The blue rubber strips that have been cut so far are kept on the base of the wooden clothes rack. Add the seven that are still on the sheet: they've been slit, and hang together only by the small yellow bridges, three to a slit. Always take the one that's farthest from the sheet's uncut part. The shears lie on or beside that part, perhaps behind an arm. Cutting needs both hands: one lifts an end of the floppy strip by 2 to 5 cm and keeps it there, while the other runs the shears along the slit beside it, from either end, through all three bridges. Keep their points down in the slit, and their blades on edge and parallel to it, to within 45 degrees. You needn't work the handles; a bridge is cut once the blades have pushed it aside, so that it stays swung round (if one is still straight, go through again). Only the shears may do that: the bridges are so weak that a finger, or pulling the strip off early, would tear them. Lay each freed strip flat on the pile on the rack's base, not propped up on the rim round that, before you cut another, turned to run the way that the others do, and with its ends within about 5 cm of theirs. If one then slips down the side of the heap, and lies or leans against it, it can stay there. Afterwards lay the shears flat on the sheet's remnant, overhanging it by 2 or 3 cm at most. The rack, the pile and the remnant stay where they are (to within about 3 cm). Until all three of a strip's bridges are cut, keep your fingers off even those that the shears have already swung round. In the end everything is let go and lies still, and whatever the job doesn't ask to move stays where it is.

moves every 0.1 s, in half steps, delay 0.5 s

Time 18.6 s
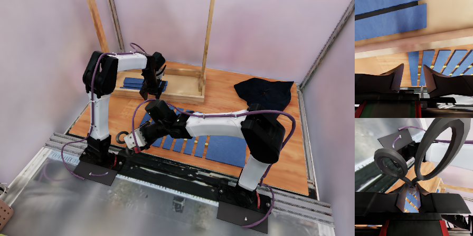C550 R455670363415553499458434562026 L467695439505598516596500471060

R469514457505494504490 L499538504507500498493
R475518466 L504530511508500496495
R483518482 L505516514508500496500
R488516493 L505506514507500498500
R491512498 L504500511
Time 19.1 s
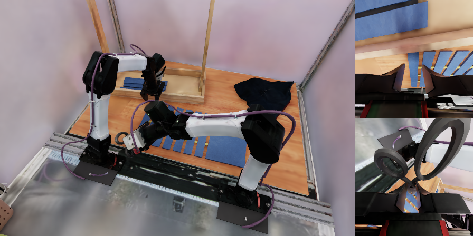C550 R454670362415553499458433561026 L467697439505599516596500471053

R493506500 L501500506
R494502501 L499500504
R494500501 L499506502
R496500499 L499510502
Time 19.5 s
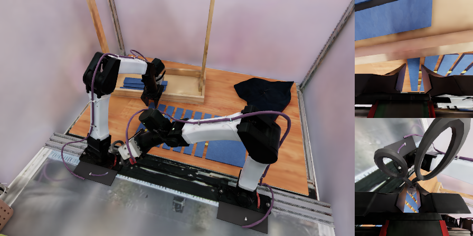C550 R451673356415553497455432559026 L467702439506598518596499471048

L499512502
L499516502
L499518502
L499514502
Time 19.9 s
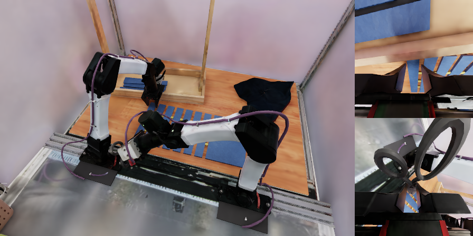C550 R450674356415553498456432559026 L467702439507598519596499471048

L499512502
L499510502
L499512502
L499512502
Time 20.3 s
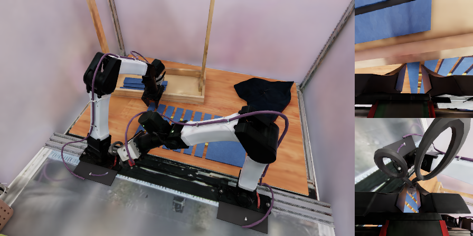C550 R450674355415552498457431559026 L467704439507598519596499471048

L499512502
L499510502
L499512502
L499512502
L497510500502500501472
L497510500502500501472
L498510499500500500480
L497508498499500502485
R502500511 L495502496503498492485
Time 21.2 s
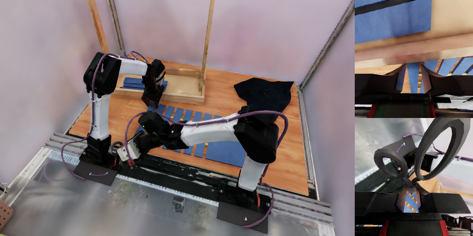C550 R450674356415552499457431559026 L467704439507598519596499471048

R503500520 L492496497509498484485
R503500530 L488484499516496472490
R503498532 L486476499519496464490
R503494530 L488478499513496472490
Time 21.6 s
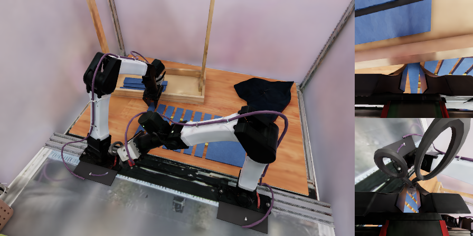C550 R450674356415552499457431559026 L467704440507598520596499471036

R498488519 L492474501515498474490
R494484508502494504490 L501470506515500474490
R494484505502494504490 L502466507519500472490
R494484505502494504490 L502464507518500473490
R494484505500494503490 L506460509519500474490
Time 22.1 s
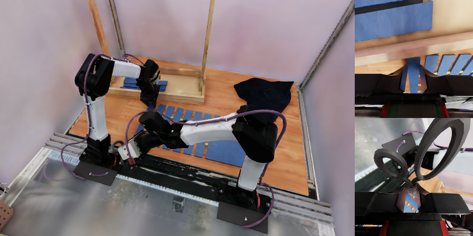C550 R451675358415553500457432560026 L465703439519595527596489473036

R493484502500494503490 L507458510520500473490
R492486504 L509456514519502474490
R495486504 L512460517518502479490
R496490502 L514462518515502484490
